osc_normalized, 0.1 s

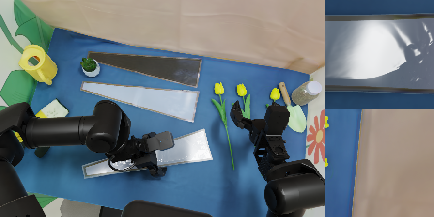R 474 -224 137, 80 14 -59, 16 -99 -2, 108. L 268 39 0, 14 -32 -94, -92 -40 0, 91. Camera 154 12 1011, 27 5 -96, 18 -98 0

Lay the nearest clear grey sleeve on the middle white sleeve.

[0.000, 0.000, 0.000, 0.000, 0.000, 0.000, -1.00, 0.007, 0.006, 0.005, 0.005, -0.005, 0.002, -0.67]
